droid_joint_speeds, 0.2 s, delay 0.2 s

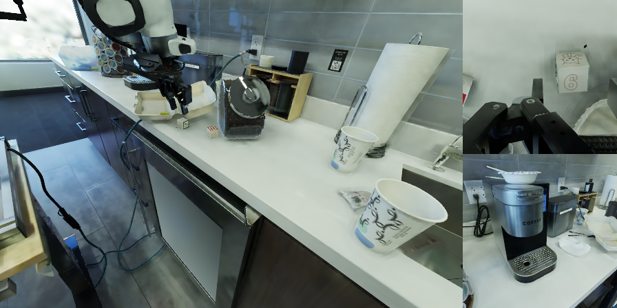R joints -57 7 36 -136 4 154 -34, 525 -184 76, 23 3 -97, -13 99 1, 54. Camera 202 -706 298, 64 54 -55, 68 -72 9

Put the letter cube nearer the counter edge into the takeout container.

[0.02, -0.01, -0.02, -0.01, 0.02, 0.00, -0.01, 0.39]
